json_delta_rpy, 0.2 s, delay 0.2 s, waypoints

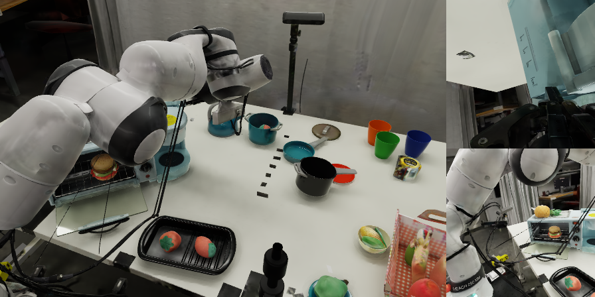R 745 -131 210, 27 78 -56, -86 46 22, 1. Camera -211 -453 783, 78 16 -60, 20 -98 0

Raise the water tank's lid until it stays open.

{"arm": {"position": {"x": 9.6, "y": 20.1, "z": 15.6}, "rotation": {"roll": 0.2, "pitch": 2.4, "yaw": 0.0}, "grip": 0.00}}
